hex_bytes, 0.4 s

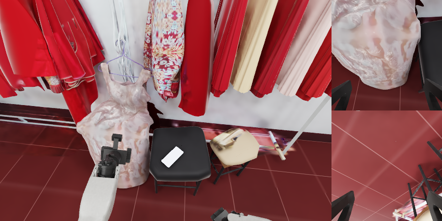R 284 884 142, 17 98 9, -53 1 85, 89. L -224 729 442, -6 62 79, 99 14 -3, 89. Base. Camera 1476, 1 71 71, 100 -2 0

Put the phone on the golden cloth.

80080080080080080002280080080080080080002A8EE85482A
